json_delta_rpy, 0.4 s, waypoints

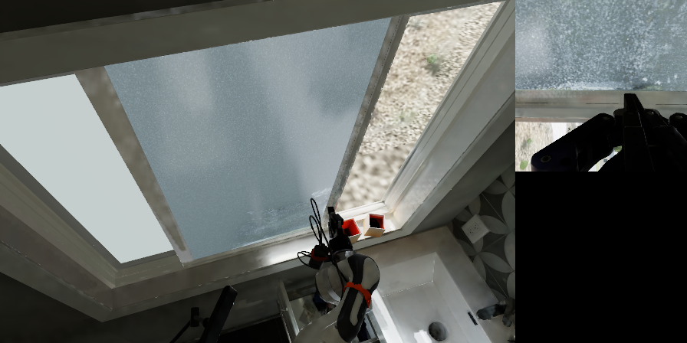R 669 -324 369, 100 -1 -3, 3 0 100, 0. Camera 154 -15 1387, 57 -6 -82, -11 -99 0

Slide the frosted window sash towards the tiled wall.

{"arm": {"position": {"x": 14.9, "y": -5.9, "z": 0.1}, "rotation": {"roll": 0.0, "pitch": -0.1, "yaw": -0.1}}}
